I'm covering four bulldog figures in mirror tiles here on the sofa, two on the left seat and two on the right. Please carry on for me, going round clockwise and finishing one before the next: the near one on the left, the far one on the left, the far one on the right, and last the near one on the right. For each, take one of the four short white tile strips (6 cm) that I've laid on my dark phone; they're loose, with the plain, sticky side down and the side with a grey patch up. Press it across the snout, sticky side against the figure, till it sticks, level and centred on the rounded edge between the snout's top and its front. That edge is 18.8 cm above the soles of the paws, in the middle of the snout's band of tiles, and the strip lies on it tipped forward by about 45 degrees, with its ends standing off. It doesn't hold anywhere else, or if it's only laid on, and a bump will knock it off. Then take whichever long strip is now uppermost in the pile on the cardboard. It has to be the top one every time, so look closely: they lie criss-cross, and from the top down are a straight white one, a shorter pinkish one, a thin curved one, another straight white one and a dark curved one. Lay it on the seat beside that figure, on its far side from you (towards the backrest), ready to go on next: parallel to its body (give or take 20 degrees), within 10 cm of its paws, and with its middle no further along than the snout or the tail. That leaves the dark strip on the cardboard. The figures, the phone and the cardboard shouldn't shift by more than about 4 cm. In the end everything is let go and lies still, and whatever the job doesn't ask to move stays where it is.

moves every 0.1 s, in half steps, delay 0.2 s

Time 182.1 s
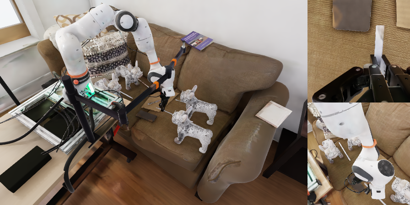C546 R520762486491598482545520587011e459607516

R583526461496496499490
R577540465496494499490
R571550469496494499490
R566558476496494499490
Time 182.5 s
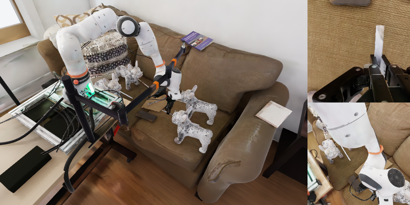C546 R531764480491598483546520587011e462613511

R559558478496494499490
R552552480494494498490
R540548489494496498490
R529544495494496498490
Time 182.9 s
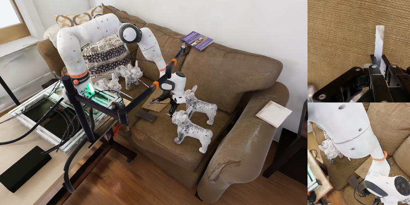C546 R537769476490598483545520587011e464621507

R523540500
R517536501
R516534500
R514534498
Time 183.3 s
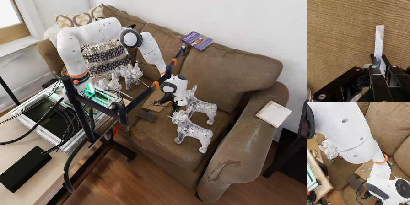C546 R540773475491598482545520587011e464627505

R514534498
R513528500
R513522500
R512516502
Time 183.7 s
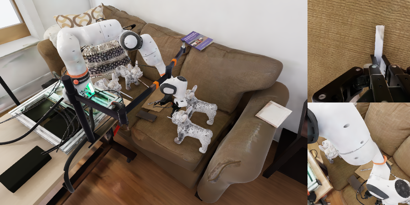C546 R540776475491598482544520587011e464630505

R512514502
R512512502
R510512500
R506510499
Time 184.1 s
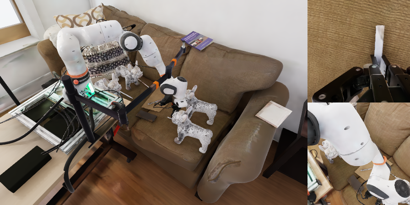C546 R541777475491598482544520587011e464631504

R503506500
hold
hold
R499496502
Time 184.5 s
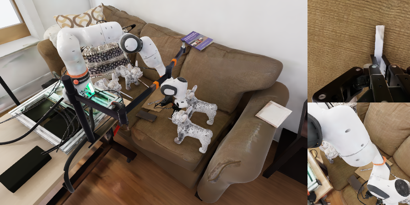C546 R542779475492598481544521587011e464634504

R499496502
R497496500
R497498500
R497498500
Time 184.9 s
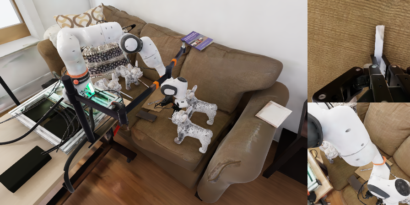C546 R542779475492598480544522587011e464634504

R497498500
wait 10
R497496500503500500514
R499494502503500500514
R500486503503500500514
R502478504501500498506
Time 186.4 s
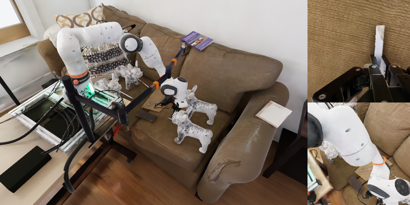C546 R542779475492598480544522587015e464634505

R479466519
R457456535
R438448548
R448458543
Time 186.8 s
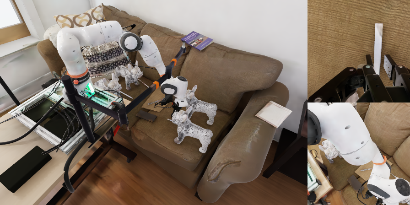C546 R541776475491598480544522587025e464631506

R435440553
R427422559
R422398565
R421378573505502497500
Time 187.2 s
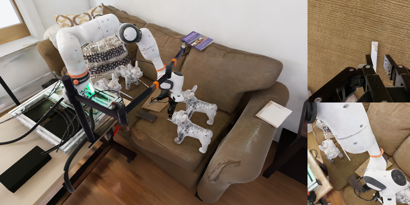C546 R533770481491597478543523587025e461620512

R424364572505502497540
R426358566504502498540
R428356560503504497540
R428358558503504497540
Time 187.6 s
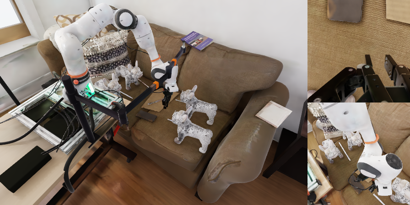C546 R523755492491597479543523588031e455603520

R446398539503502497540
R465436521503502500535
R485468503501500498526
R501486493501500498517
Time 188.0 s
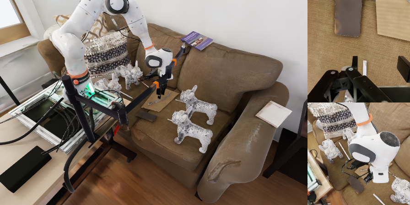C546 R514738501492598480544522587067e445586524

R510494490500500497508
R515494494
R517494498
R516496500
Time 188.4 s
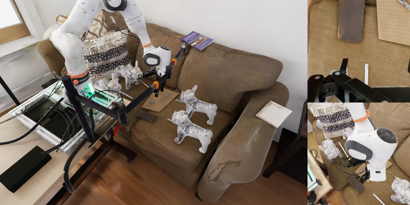C546 R511736500491598481544522587088e443583524

R514496501
R512498502
R507500501
R504502501
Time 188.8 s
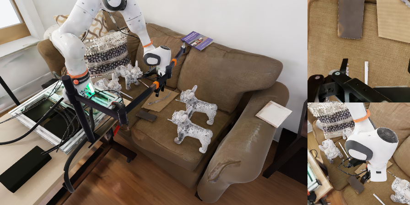C546 R513735500492598480544521587088e443582524

R503504503
R500504503
R500504503
R500504503
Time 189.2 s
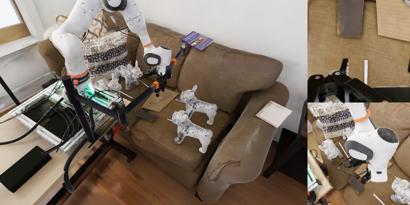C546 R513734500492598481544521587088e443582524

R500504503
R499504502
hold
hold
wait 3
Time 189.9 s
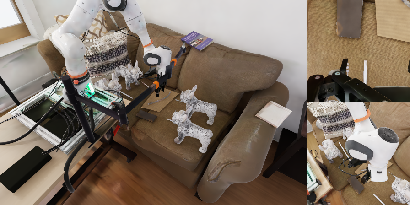C546 R513735500492598481544521587088e443582523

hold
hold
hold
hold
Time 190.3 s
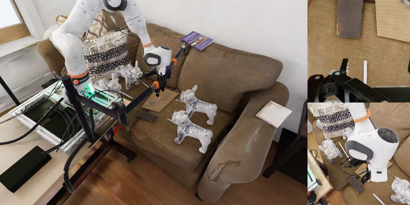C546 R513735500492598481544521587088e443582523

hold
hold
hold
hold
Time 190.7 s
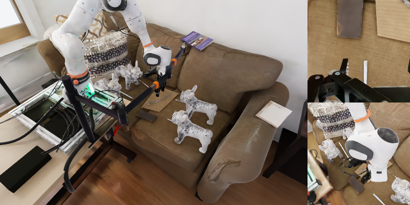C546 R513735500492598481544521587088e443582523

hold
hold
hold
hold
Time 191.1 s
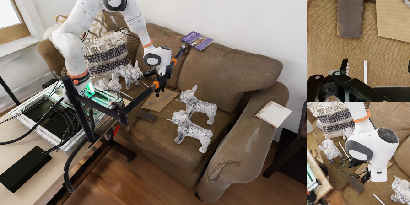C546 R513735500492598481544521587088e443583524

done
